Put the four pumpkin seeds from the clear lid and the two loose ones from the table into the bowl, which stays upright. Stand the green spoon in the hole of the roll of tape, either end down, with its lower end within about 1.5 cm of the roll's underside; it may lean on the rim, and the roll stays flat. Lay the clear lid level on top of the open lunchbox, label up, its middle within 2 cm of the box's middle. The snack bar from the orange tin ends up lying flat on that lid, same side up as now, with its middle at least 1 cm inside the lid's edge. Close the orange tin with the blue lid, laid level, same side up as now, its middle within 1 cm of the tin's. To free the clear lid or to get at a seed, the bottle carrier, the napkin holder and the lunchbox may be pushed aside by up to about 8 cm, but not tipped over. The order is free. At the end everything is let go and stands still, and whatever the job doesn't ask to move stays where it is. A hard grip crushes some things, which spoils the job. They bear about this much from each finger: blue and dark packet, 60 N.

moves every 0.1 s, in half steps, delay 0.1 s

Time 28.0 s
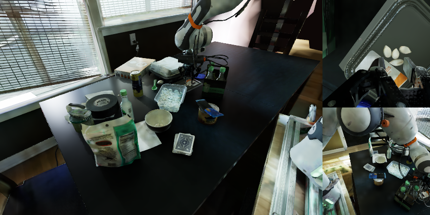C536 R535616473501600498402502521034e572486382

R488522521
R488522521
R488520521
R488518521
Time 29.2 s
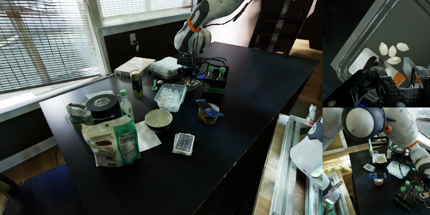C536 R533618477500600500402500522034e572489384

R501502496
R501502496
R501502496
R501502496
R501502496
R501502496
R501502496
R501502496500500500465
R501502496500500500465
R501502496501500498468
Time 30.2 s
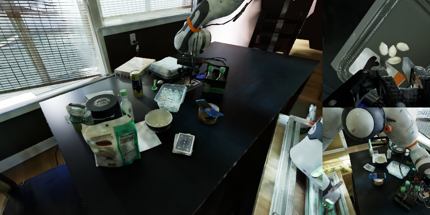C536 R533618477500600500402500522022e572489384

R502504494501500498478
R502504494501500498478
R502504494501500498478
R502504494
R500504494
R502504494
R502504494
R502504494
R502504494
R502504494
R502504494
R502504494
R502504494
R502504494
R502504494
R502504494
R502504494
R502504494
R502504494
R502504494
R502484494
R502466494
R498428488
R496392483
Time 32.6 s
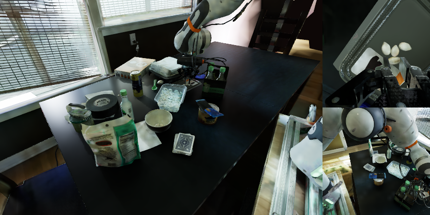C536 R532618477499600500402499522021e572487383

R488360454
R484340427
R493370431
R494404418
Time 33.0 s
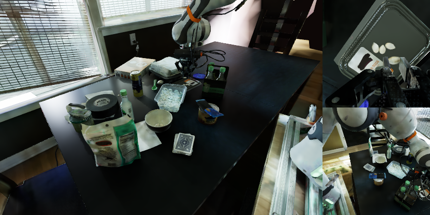C536 R526601471498600501402498522021e572478377

R496436411
R495454403
R498460424
R493462424
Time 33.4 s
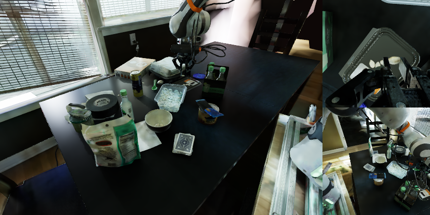C536 R523598460500600499402500522021e572471371

R489466423
R486468415
R491470430
R487470428
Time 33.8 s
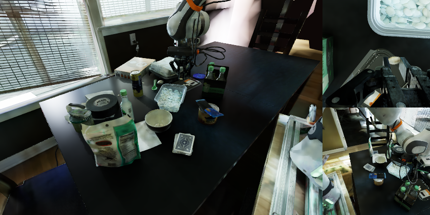C536 R518598448500600499402501522021e571467365

R484470425
R481470417
R486470432
R483470429
